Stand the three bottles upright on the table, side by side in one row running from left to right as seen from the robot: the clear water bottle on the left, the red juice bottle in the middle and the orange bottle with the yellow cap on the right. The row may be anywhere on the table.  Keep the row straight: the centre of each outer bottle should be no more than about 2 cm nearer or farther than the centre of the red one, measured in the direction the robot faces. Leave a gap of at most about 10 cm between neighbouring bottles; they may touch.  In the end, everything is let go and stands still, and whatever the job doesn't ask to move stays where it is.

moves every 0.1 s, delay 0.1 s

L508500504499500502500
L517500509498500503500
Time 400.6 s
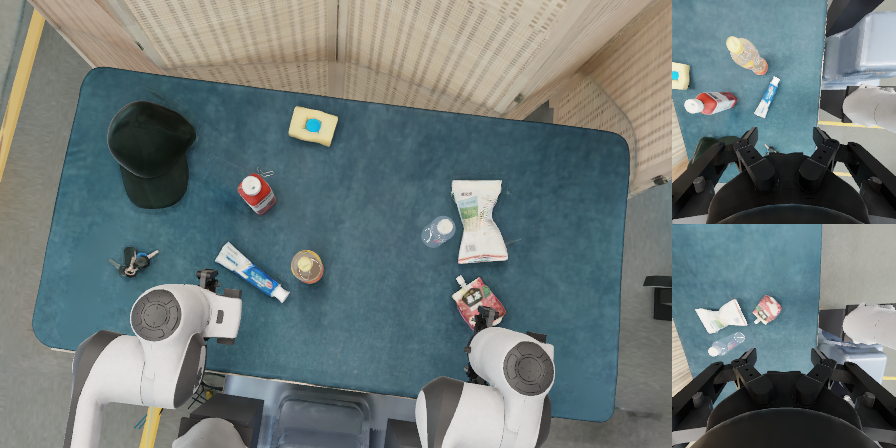C583 R563794229500600503482503402085e544712110 L439796245503600501487502401085e422713127

L534502518498500503500
L549504526498500502500
L566510536
L577515542497499500500
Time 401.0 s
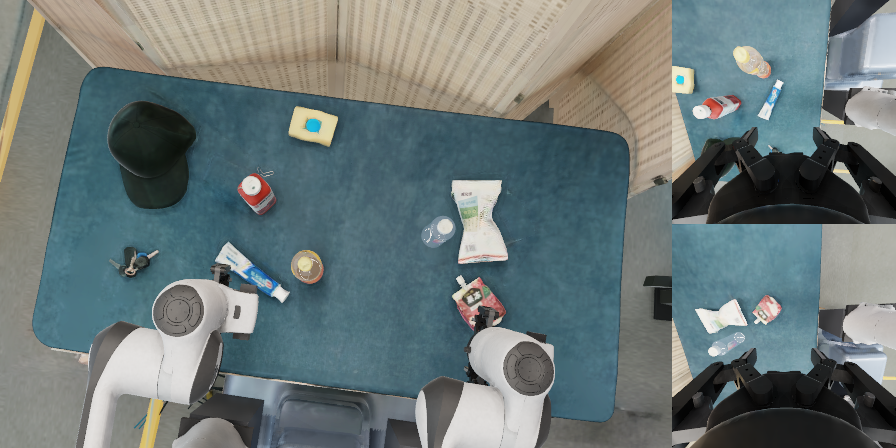C583 R563794229500600503482503402085e544712110 L447795249500600503486503401085e423711132

L582523546496499500500
L583529547496499499500
L574536542496499499500
L564539537496498499500
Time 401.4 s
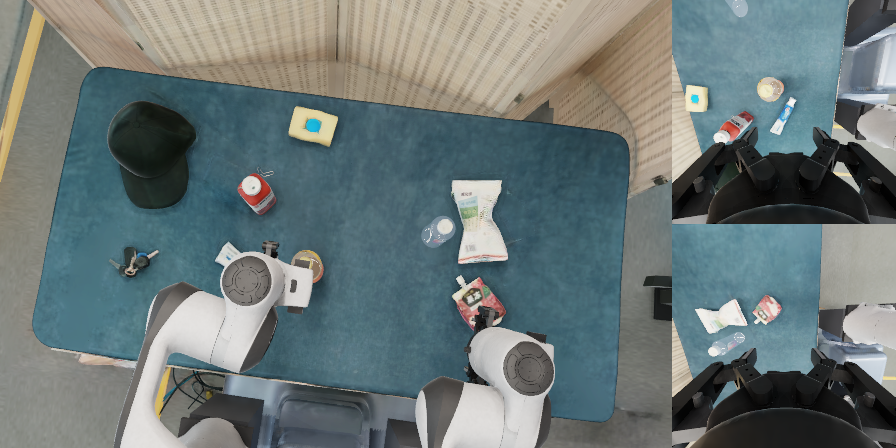C583 R563794229500600503482503402085e544712110 L469800260499600503485503401085e428705150

L544538526497498499500
L528534518497498499500
L513522511
L506511506
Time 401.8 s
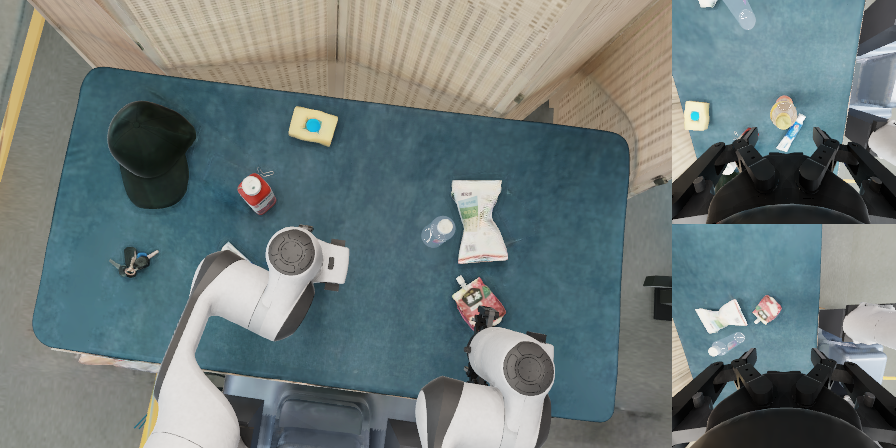C583 R563794229500600503482503402085e544712110 L482811268500600500486500401085e433704167

L503504504
L502500503
L502501502
L502501502
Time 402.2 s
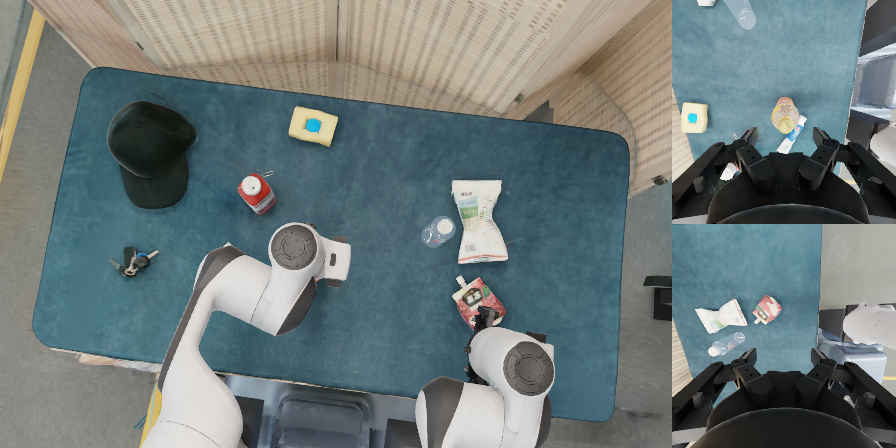C583 R563794229500600503482503402085e544712110 L483812268500600499486499401085e434704169

L501502501
L501502501
L501502501
L501502501
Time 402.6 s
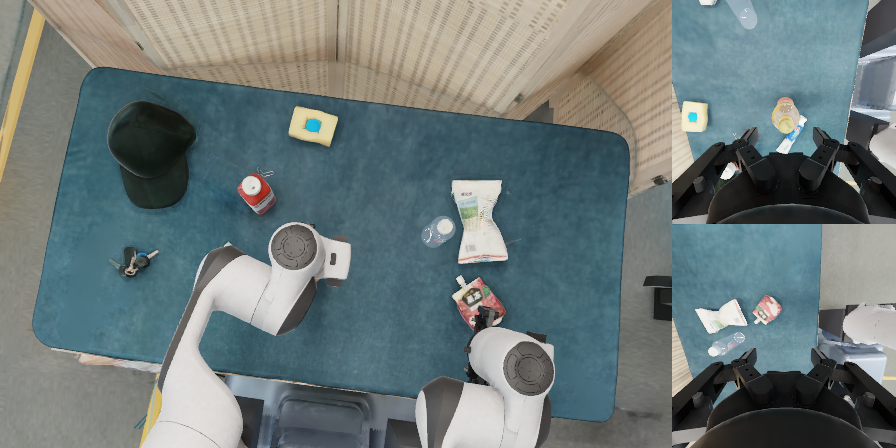C583 R563794229500600503482503402085e544712110 L483812269500600499487499401085e434704169

L501502501
L501502501
hold
hold
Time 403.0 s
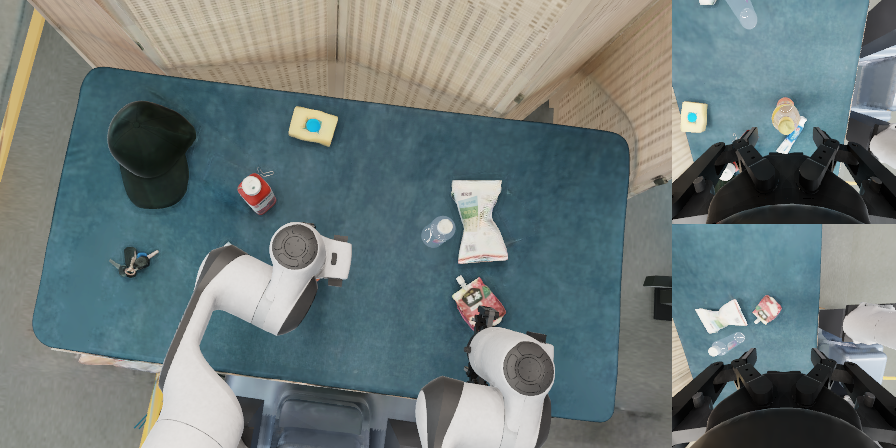C583 R563794229500600503482503402085e544712110 L483813269500600499487499401085e434704170

hold
hold
hold
hold
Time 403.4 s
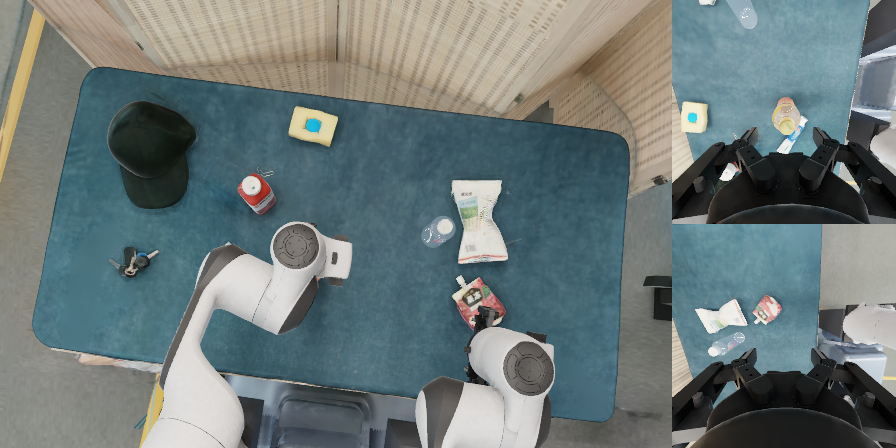C583 R563794229500600503482503402085e544712110 L483813269500600499487499401085e434704170

L498509498500500500485
L497519497500500500485
L497527497500500500477
L497533496500500500491
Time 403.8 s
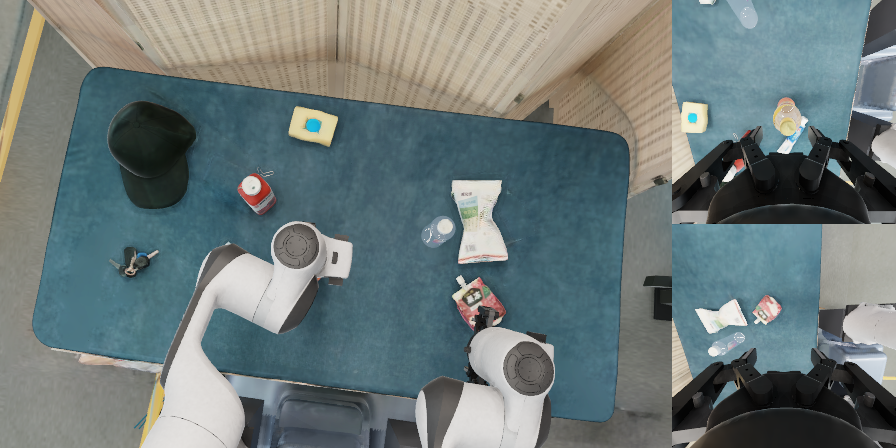C583 R563794229500600503482503402085e544712110 L483814269500600500487500401070e434705171

L497526495500500500460
L497517495500500500460
L497507495501500500460
L497502495501500500460
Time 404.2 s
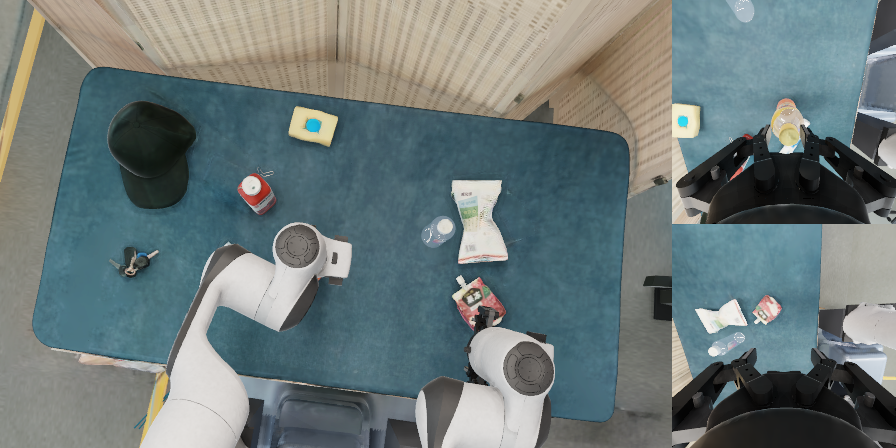C583 R563794229500600503482503402085e544712110 L483822269500600499487499401038e435705175

L496500495501500500470
L496501495501500500472
L496501495501500500472
L496501495501500500472
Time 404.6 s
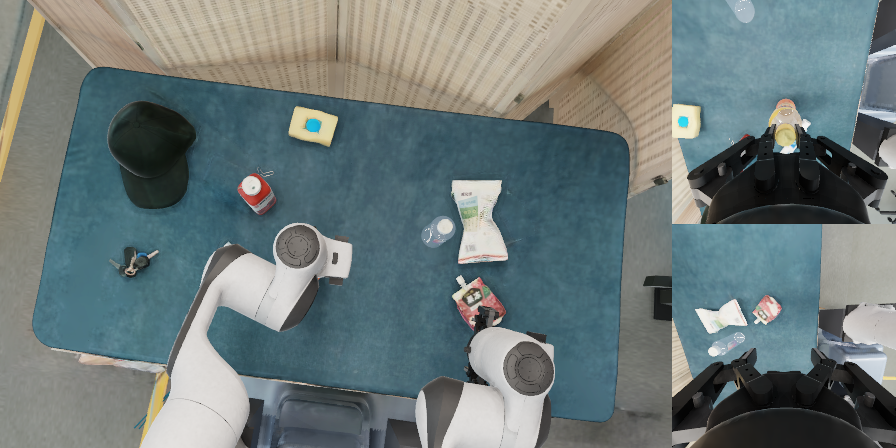C583 R563794229500600503482503402085e544712110 L483822269500600499487499401029e435705175

L496501495
L496500496
L497500497
L498500498
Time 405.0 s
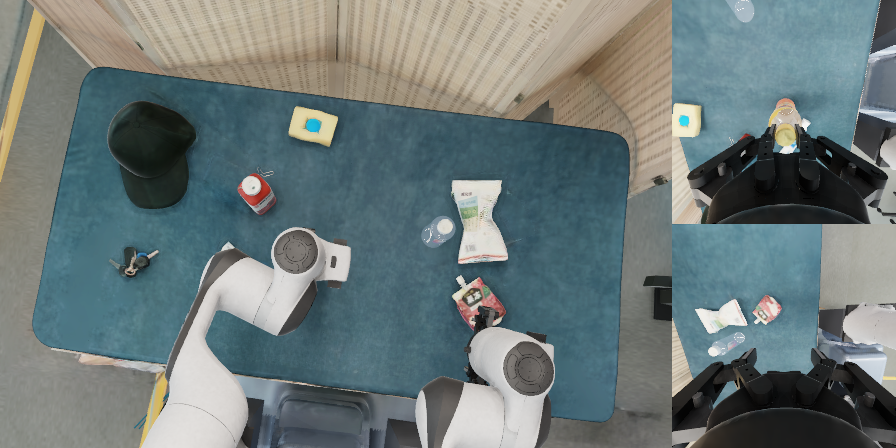C583 R563794229500600503482503402085e544712110 L483822268500600501487501401029e435705173

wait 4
L499495500
L499489500
L499483500
L500477501
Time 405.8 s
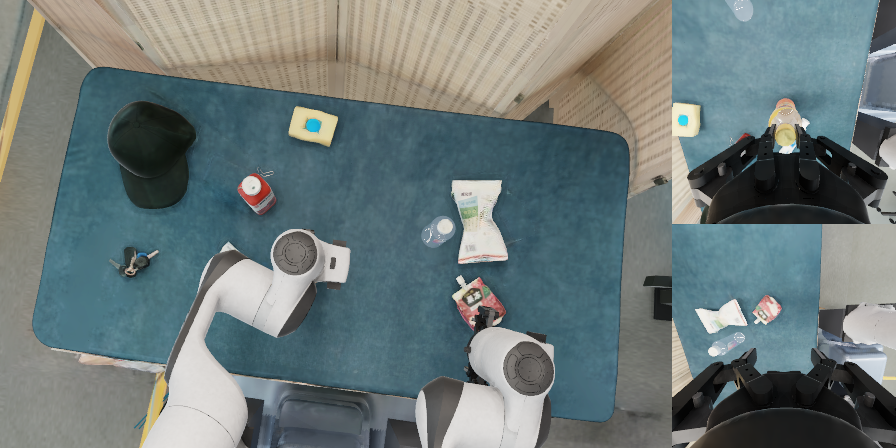C583 R563794229500600503482503402085e544712110 L482822268500600500487500401029e434705172

L500469512
L500465523
L500466545
L499470564
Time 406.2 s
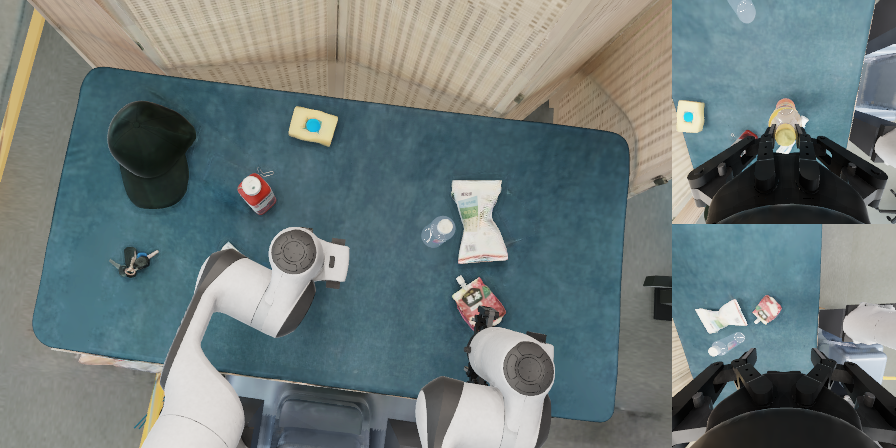C583 R563794229500600503482503402085e544712110 L482816269500600501488501401029e434705171

L499481583
L500493597497502500490
L502506596496502500490
L503515590496502500490
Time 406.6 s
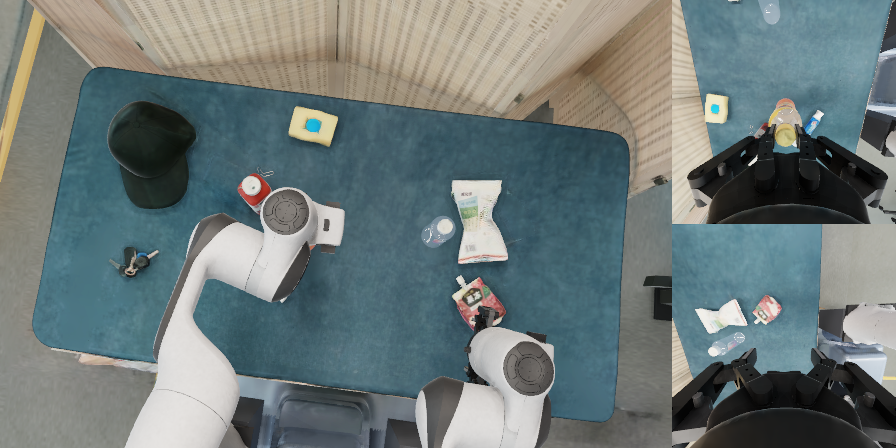C583 R563794229500600503482503402085e544712110 L479808288500600503489503401029e435706181

L505520570497502500490
L505520553497502500490
L505512533498502500490
L504503520
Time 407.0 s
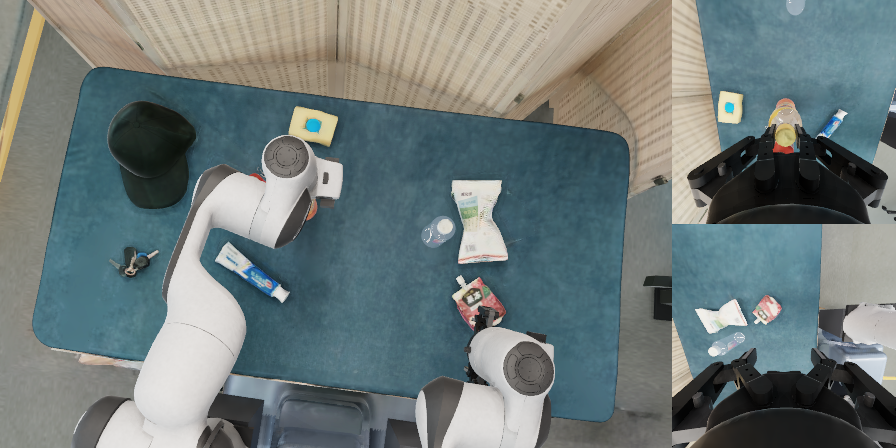C583 R563794229500600503482503402085e544712110 L480815306500600501489501401029e438713199

L502496513
L501492510
L501493509
L501494508
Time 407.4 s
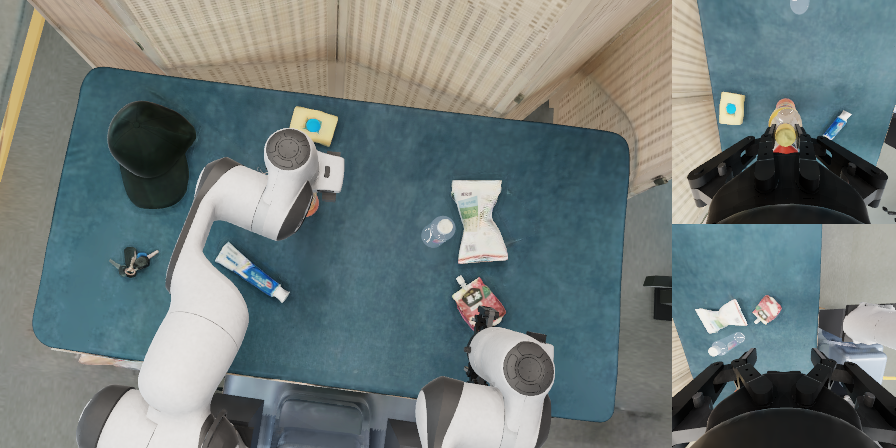C583 R563794229500600503482503402085e544712110 L480816308500600500489500401029e438714202

L501495508
L501499507
L501502505
L500504503
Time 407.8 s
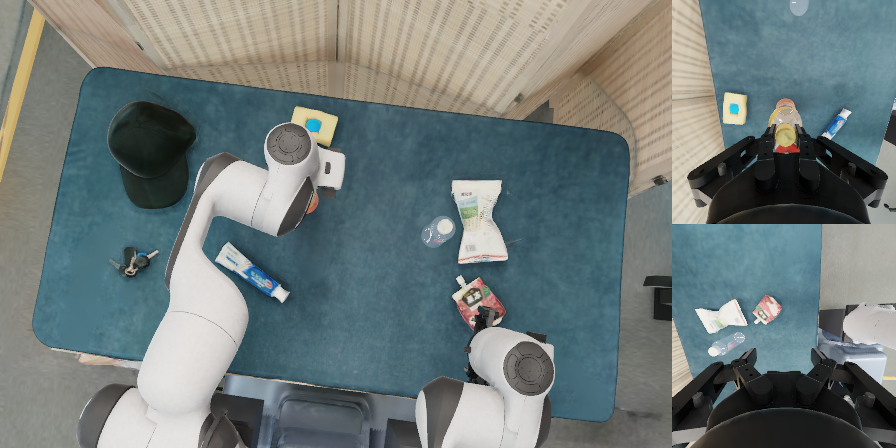C583 R563794229500600503482503402085e544712110 L480814309500600500487500401029e438715203

L500503501
hold
hold
L499498499
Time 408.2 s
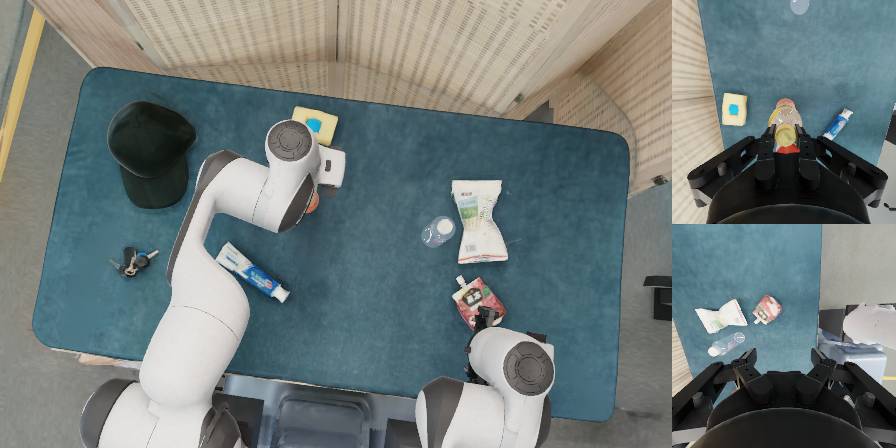C583 R563794229500600503482503402085e544712110 L480816310500600500487500401029e438716204

L499498499
L499498498
L499498498
L500498498
L500498498
L500498498
L500498498
L500499498
L500500498
L500501498
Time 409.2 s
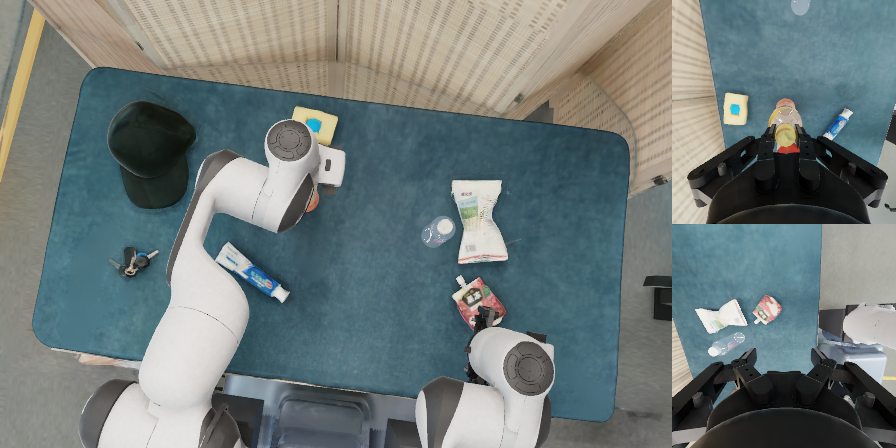C583 R563794229500600503482503402085e544712110 L480815311500600500487500401029e438715204

L500501498
L500501498
L500508498
L500514498
L500518498
L500521500
L501519503
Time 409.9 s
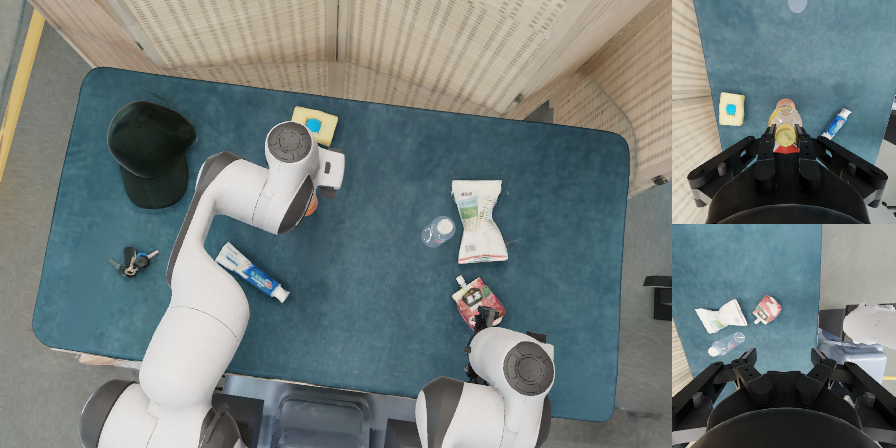C583 R563794229500600503482503402085e544712110 L480817309500600498487498401029e438715204

L502517505
L502514507
L502511507
L502509508502500500524
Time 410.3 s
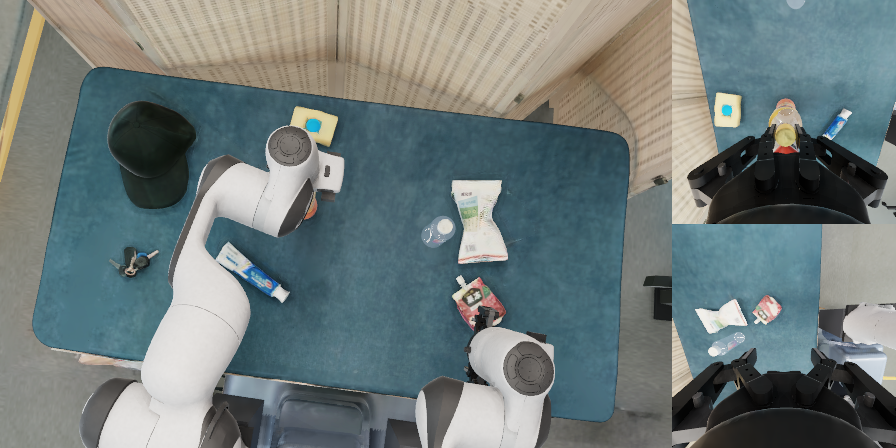C583 R563794229500600503482503402085e544712110 L480820308499600498487498401029e438716204

L502508507502500500524
L503507507502500499524
L503507507502500499517
L503507507
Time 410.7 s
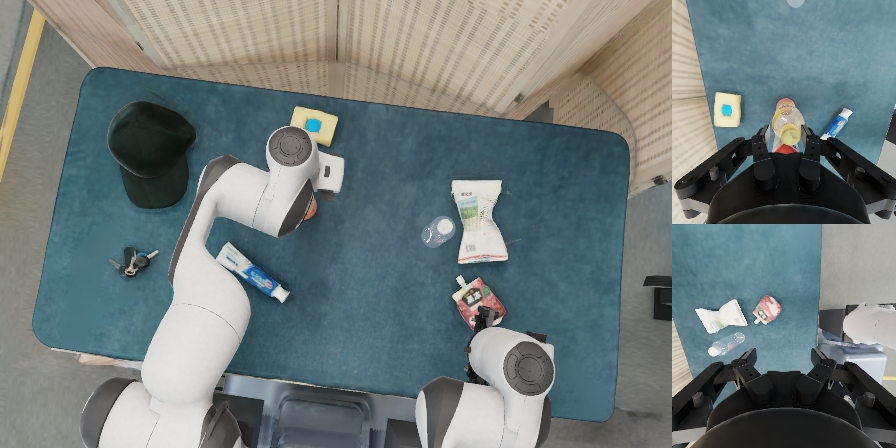C583 R563794229500600503482503402085e544712110 L480820308499600498487498401051e439716205

L503507506
L502506504
L501503502
hold
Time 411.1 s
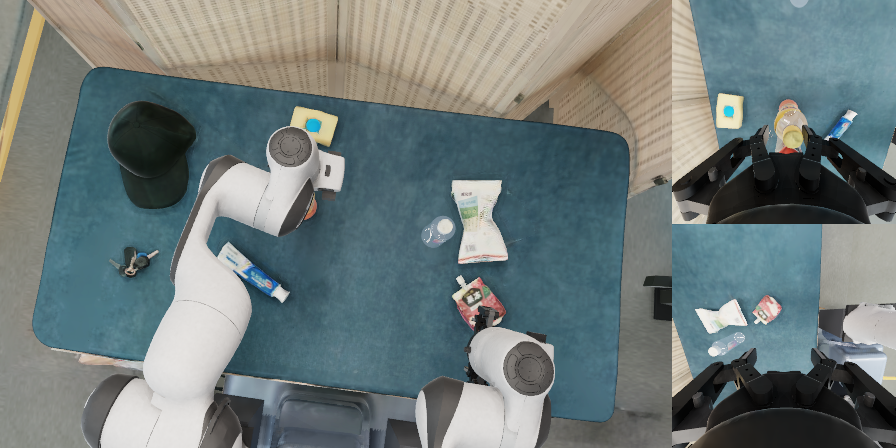C583 R563794229500600503482503402085e544712110 L480822310500600500487500401052e439716206

L500498501
L500498501
L500498500
L505494499500499500533
L511490498500499500533
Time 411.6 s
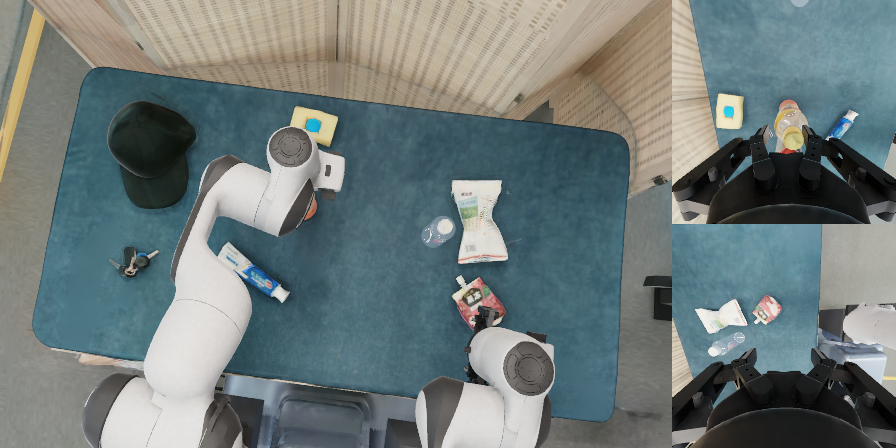C583 R563794229500600503482503402085e544712110 L480823310500600500487500401052e439717206

L527490493500499500532
L542491488500499500519
L562493482499499501506
L576495477
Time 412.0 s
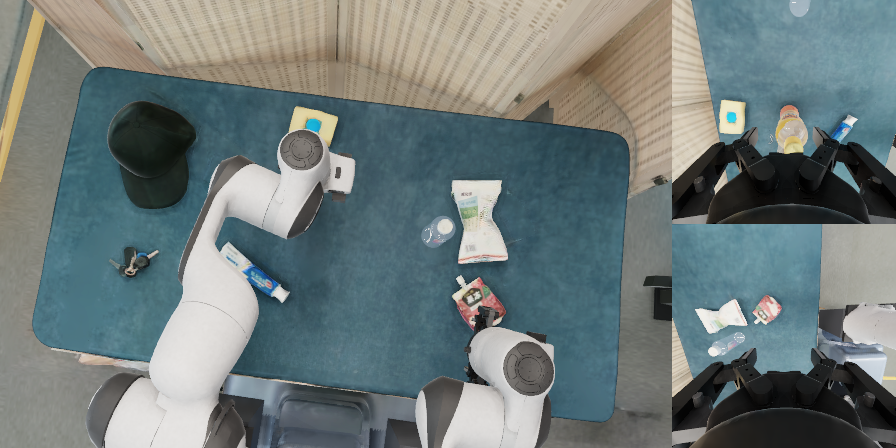C583 R563794229500600503482503402085e544712110 L487821308501600501486501401085e441717205

L586497476
L590499477
L590501479498498501500
L589503481498498501500
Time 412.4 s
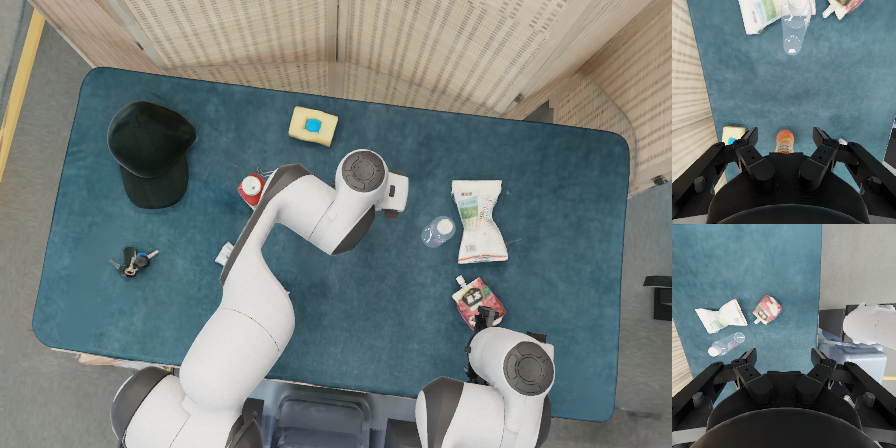C583 R563794229500600503482503402085e544712110 L513820300500600502485502401085e448719205

L588504482497498501500
L587505482497498501500
L580505485497497501500
L572506488498497501500
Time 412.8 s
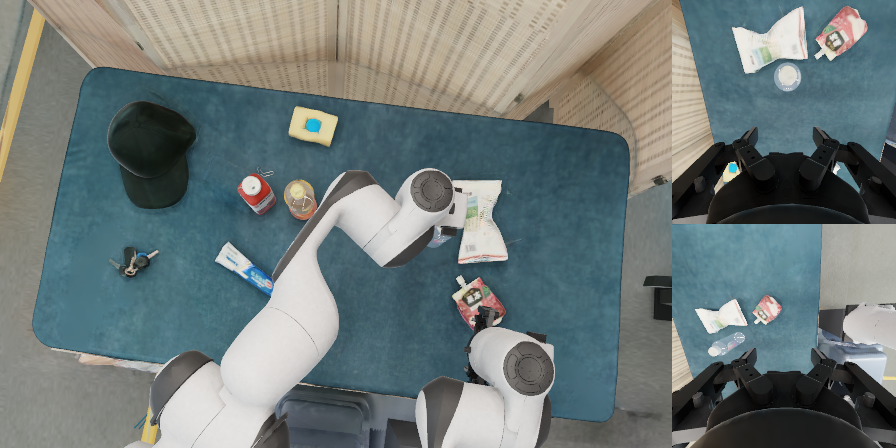C583 R563794229500600503482503402085e544712110 L539820292501600502485502401085e458725208

L555506493498497501500
L542506496498498501500
L524504500498498501500
L511501503498497501500
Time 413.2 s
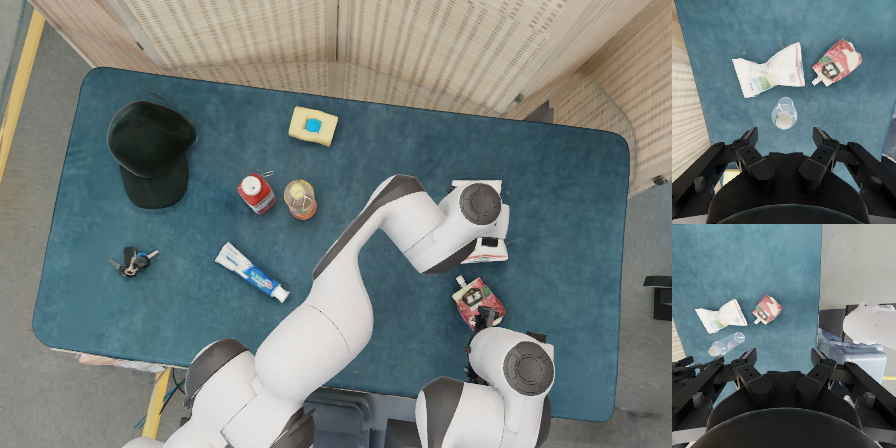C583 R563794229500600503482503402085e544712110 L557823289501600502485502401085e467732211

L503499503498497501500
L500497502498497501500
L499497501498498501500
L499498500498498501500
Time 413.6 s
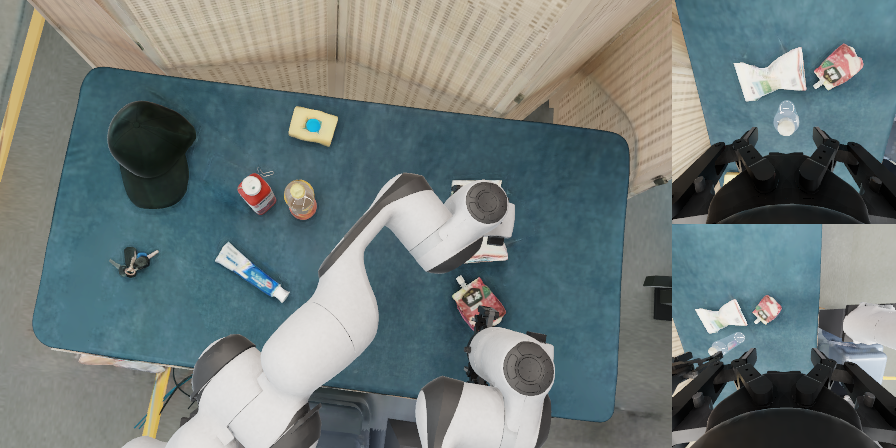C583 R563794229500600503482503402085e544712110 L558823289501600502485502401085e468734212

hold
hold
hold
hold
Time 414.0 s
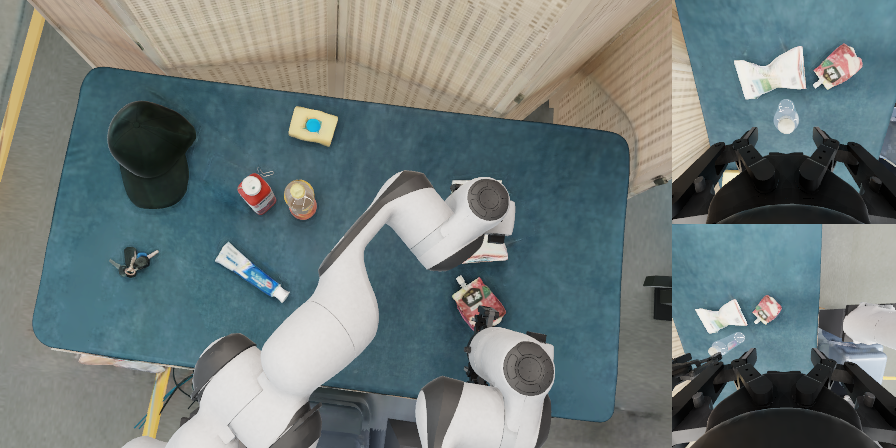C583 R563794229500600503482503402085e544712110 L558823289500600501487501401085e469735212

hold
hold
hold
hold
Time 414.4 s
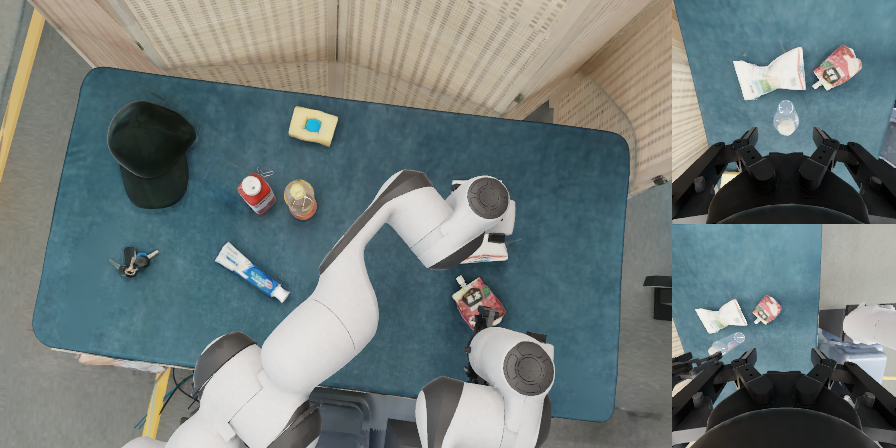C583 R563794229500600503482503402085e544712110 L558823289500600500487500401085e469735213

hold
hold
L498509499500500501486
L497520499500500501486
L498528498500500500479
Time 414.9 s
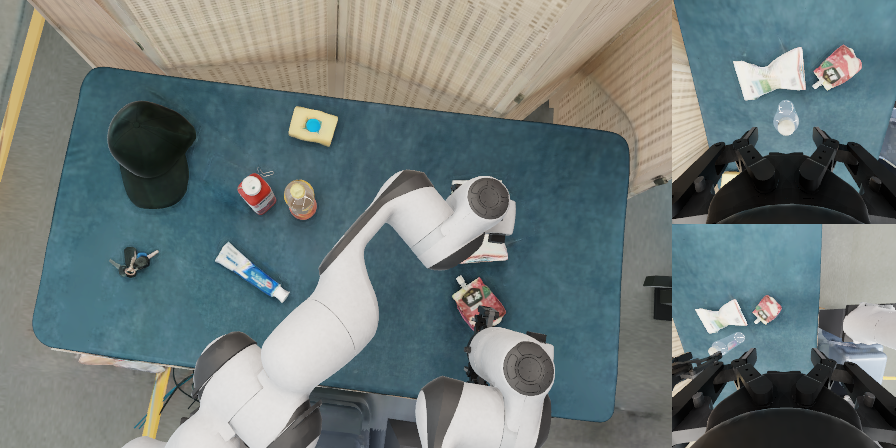C583 R563794229500600503482503402085e544712110 L558823289500600500487500401078e469736213

L498534498500500500492
L499527499501500499460
L499517500501500499460
L499507500501500499460
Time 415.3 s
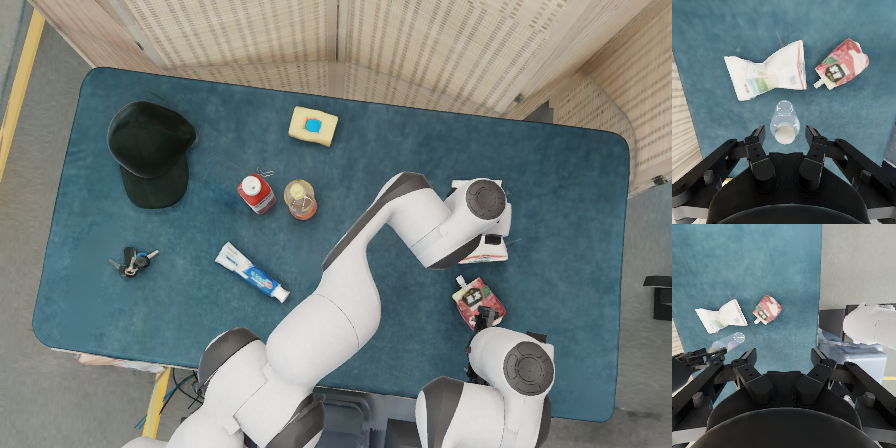C583 R563794229500600503482503402085e544712110 L558831289499600498487498401055e470738214

L498502501502500499460
L498503499501500499467
L497506498501500500471
L498505499501500499471
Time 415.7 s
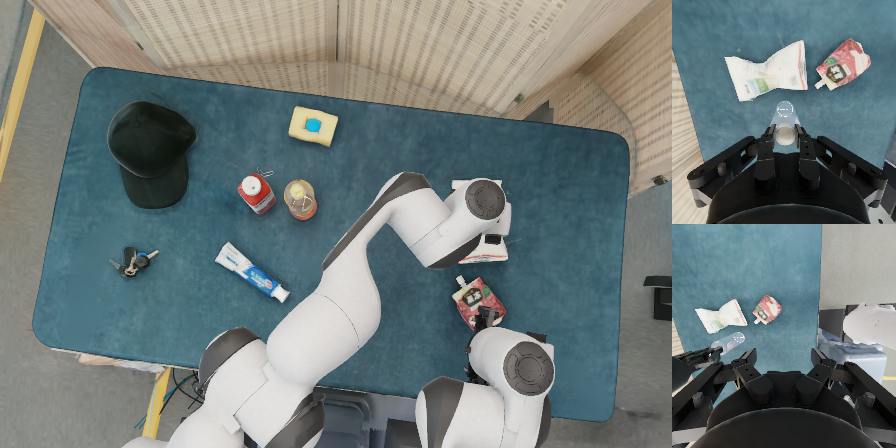C583 R563794229500600503482503402085e544712110 L558831289499600499487499401029e470738215

L498505499501500499471
L498505499
L497505499
L497505499
L497505499
L497505499
L498505499
L498505499
L498505499
L498499499
L498494499
L497488499
L497481499
L491471497
L485460496
L466451491
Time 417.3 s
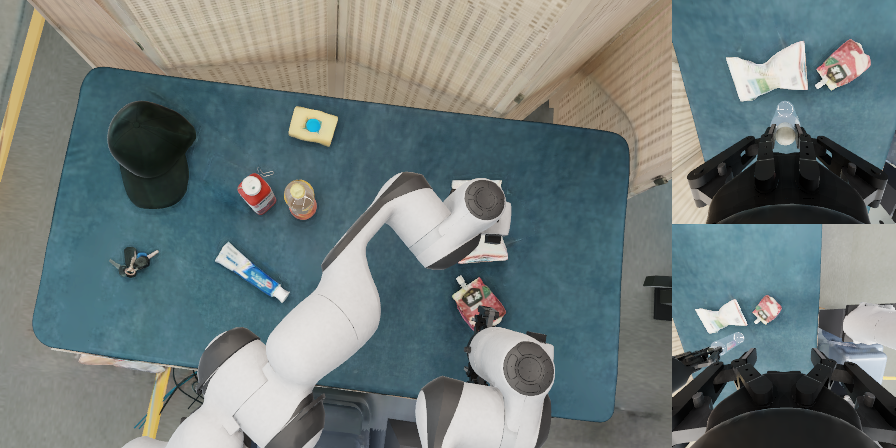C583 R563794229500600503482503402085e544712110 L558830290500600499487499401029e469737214

L448446486
L426450479
L412455474
L404466471
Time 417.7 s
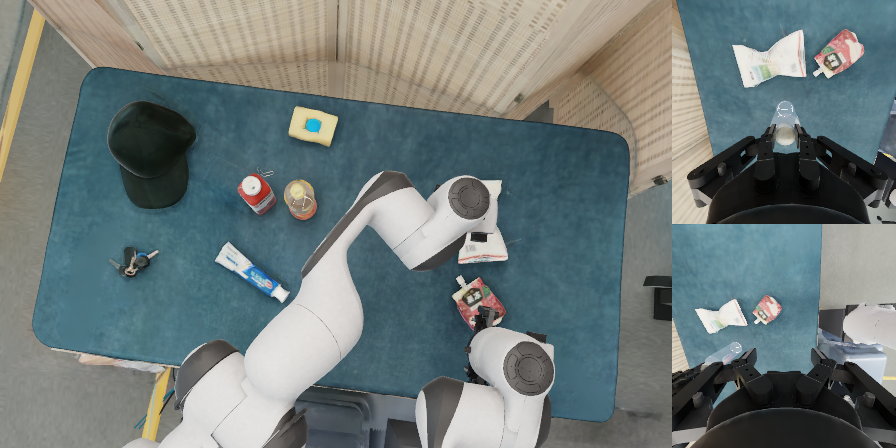C583 R563794229500600503482503402085e544712110 L546820290498600501488500401029e462728209

L402475471
L403483473500501497490
L404487475500501497490
L406488479501500496490
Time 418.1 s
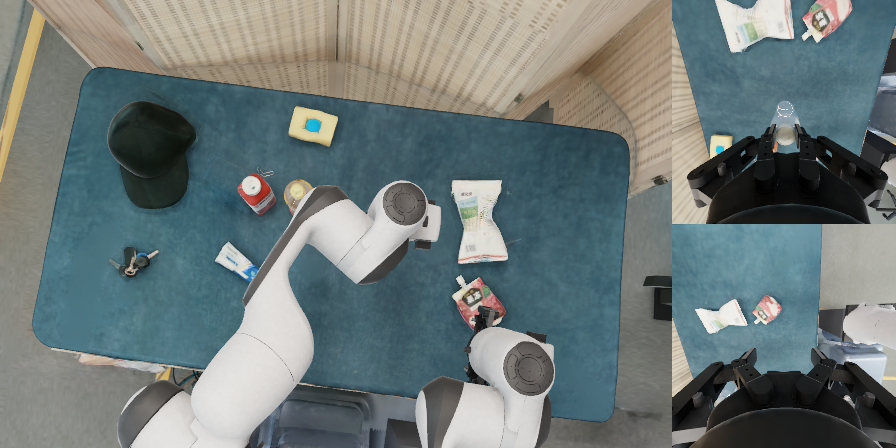C583 R563794229500600503482503402085e544712110 L518815285496600499487498401029e448714197

L408487482501500496490
L410485486502500495490
L411485488502501495490
L412484493502501495490
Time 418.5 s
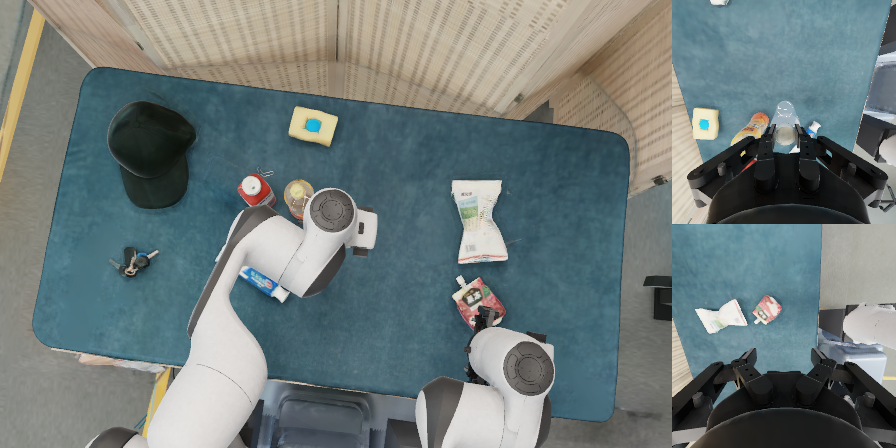C583 R563794229500600503482503402085e544712110 L489816281495600498488497401029e438708186

L413485496502501495490
L416485503502500494490
L418486508503500494490
L421486519503500494490
